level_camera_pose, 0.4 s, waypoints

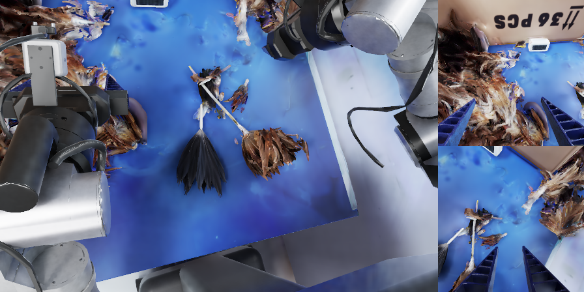R 226 528 346, -19 91 36, 71 -12 69, 38. L -121 526 231, -8 59 81, 99 -1 11, 103. Camera 711, 22 95 24, 98 -22 0
R556632337481591536571488569038 L470631308492559581599499511103

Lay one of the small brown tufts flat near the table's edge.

R537656335492600506538498592038
